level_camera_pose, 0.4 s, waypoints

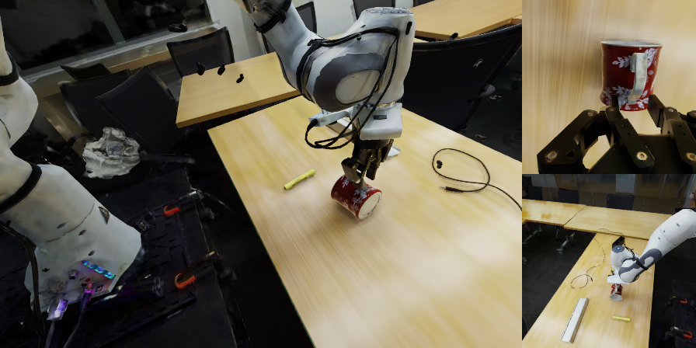R 176 436 416, 0 100 -1, 84 0 55, 40. Camera 558, -12 67 74, 99 17 0
R544609354500600499584500555040

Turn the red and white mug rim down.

R544610355480593532584500554040
